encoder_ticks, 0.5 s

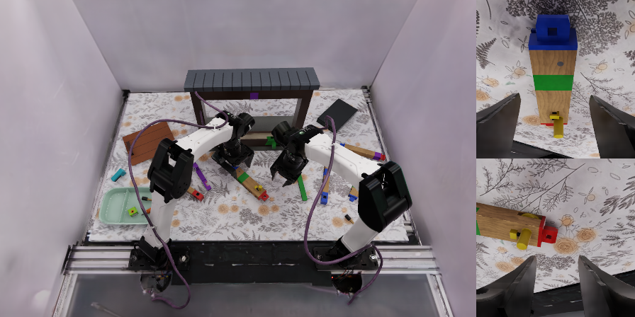R joints 34 95 73 -59 1 71, 246 -103 101, 13 7 -99, -59 -79 -13, 39. L joints -37 123 101 -68 0 -81, 307 36 59, -1 -1 -100, 71 -71 0, 65. Camera -179 23 949, 51 2 -86, 0 -100 -2
2436,3125,2874,1374,2056,2856,39,1630,3444,3194,1274,2050,1123,65

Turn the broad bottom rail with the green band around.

2436,3125,2874,1374,2056,2856,40,1628,3451,3140,1339,2046,1127,66
